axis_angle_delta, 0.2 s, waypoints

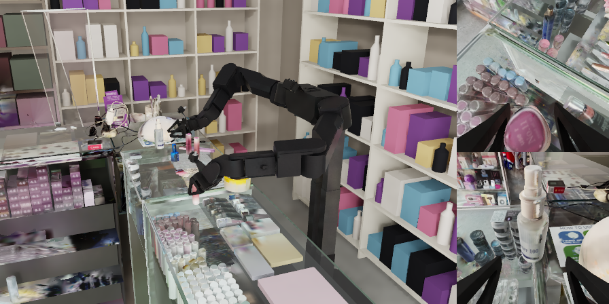R 532 -386 72, 95 -8 -31, -8 -100 0, 73. L 593 249 52, 40 -55 -73, -82 -58 -2, 50. Camera 987 1688 742, -32 -88 -34, -94 34 0

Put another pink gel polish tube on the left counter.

right position: 0.0 0.0 0.0; rotation: -0.95 -0.31 -0.04 0.1; gripper: 7.2
left position: -0.1 -0.8 0.8; rotation: 0.16 0.95 -0.28 1.7; gripper: 5.2
